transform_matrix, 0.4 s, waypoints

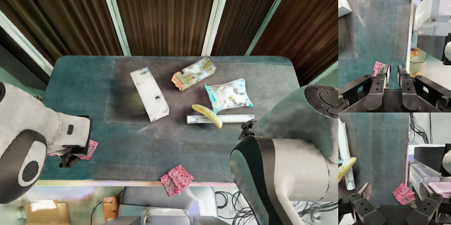R 323 -254 300, -3 2 -100, -100 1 3, 85. L 334 243 317, 1 0 -100, -100 -1 -1, 17. Camera 206 -25 866, 41 0 -91, 0 -100 -1
right matrix: -0.007 -1.000 -0.031 0.323 -1.000 0.006 0.021 -0.254 -0.020 0.031 -0.999 0.300; gripper: 0.085
left matrix: 0.009 -1.000 0.014 0.334 -1.000 -0.009 0.002 0.243 -0.002 -0.014 -1.000 0.317; gripper: 0.017

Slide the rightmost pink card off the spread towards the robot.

left matrix: 0.263 -0.964 -0.041 0.366 -0.962 -0.258 -0.094 0.100 0.080 0.064 -0.995 0.226
